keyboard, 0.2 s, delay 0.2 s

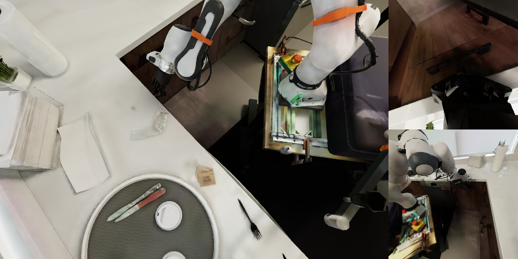R -191 809 406, -44 79 -43, 38 -27 -88, 0. Camera 737, 0 96 29, 100 0 0

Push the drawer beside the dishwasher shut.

> d3 r2 w3 q1
